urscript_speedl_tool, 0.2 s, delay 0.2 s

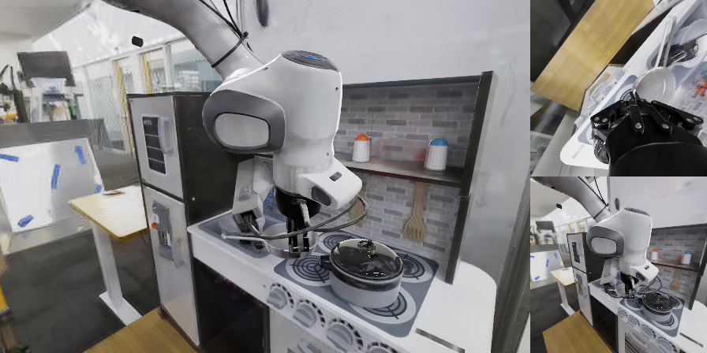R 51 274 443, -1 95 32, 0 -32 95, 5. Camera 405, -1 27 96, 100 2 0

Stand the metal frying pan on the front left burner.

speedl(in_tool([-0.005, -0.006, 0.019, 0.00, 0.00, 0.00]), a=5)
rq_move(255)
